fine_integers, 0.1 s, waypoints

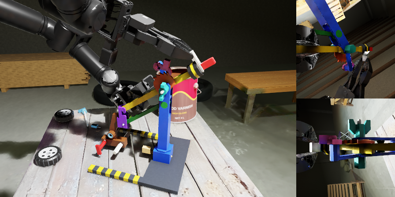R 615 -83 345, 82 -41 -39, 46 89 3, 22. L 509 -16 204, 17 -90 40, -53 26 81, 16. Camera 424 -588 467, 16 90 -41, 99 -17 0
61514,-8275,34505,4906,19217,-2768,2173,50932,-1564,20403,11678,-1829,5991,1578

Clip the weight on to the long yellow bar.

61582,-8361,34197,4928,19257,-2803,0,50942,-1525,20403,11738,-1857,5992,0
